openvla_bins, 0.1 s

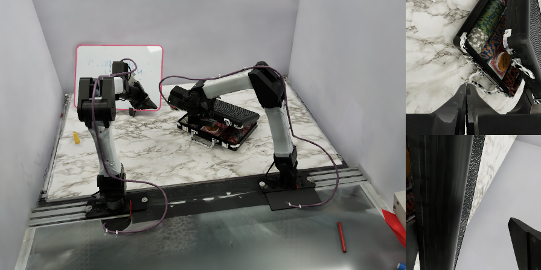R 48 -105 1378, 23 -8 97, 14 -98 -12, 86. L -201 -121 1393, 50 10 86, 69 -65 -33, 0. Camera 928, 0 -78 -63

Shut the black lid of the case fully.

126 136 131 128 128 128 255 128 128 130 117 124 121 2
